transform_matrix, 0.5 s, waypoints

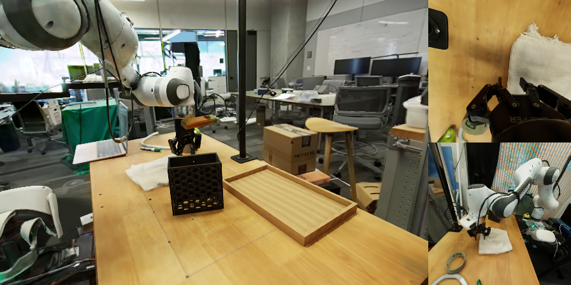R 553 415 23, -3 -2 -100, -95 -30 3, 54. Camera 334 -379 356, 37 87 -31, 91 -41 -5
matrix: 0.296 -0.955 -0.026 0.553 -0.955 -0.296 -0.016 0.415 0.007 0.030 -1.000 0.023; gripper: 0.054

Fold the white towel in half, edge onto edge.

matrix: 0.280 -0.960 0.000 0.557 -0.960 -0.280 -0.002 0.420 0.002 0.001 -1.000 0.018; gripper: 0.000
